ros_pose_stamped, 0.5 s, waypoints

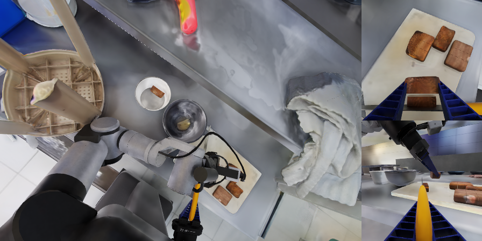R 151 -122 34, 91 35 21, 36 -93 0, 19. L 301 -116 77, 24 -60 -76, -93 -37 0, 54. Camera 213 147 760, 24 -5 -97, 56 -81 18
right_pose: {position: {x: 0.1507, y: -0.1218, z: 0.0336}, orientation: {x: -0.619, y: -0.114, z: -0.765, w: 0.141}}
right_gripper: {position: 0.0190}
left_pose: {position: {x: 0.3012, y: -0.1163, z: 0.0767}, orientation: {x: 0.777, y: -0.527, z: 0.285, w: 0.193}}
left_gripper: {position: 0.0535}

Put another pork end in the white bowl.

right_pose: {position: {x: 0.1507, y: -0.1216, z: 0.0338}, orientation: {x: -0.618, y: -0.114, z: -0.765, w: 0.142}}
right_gripper: {position: 0.0000}
left_pose: {position: {x: 0.3607, y: -0.1081, z: 0.0842}, orientation: {x: 0.792, y: -0.429, z: 0.377, w: 0.218}}
left_gripper: {position: 0.0514}
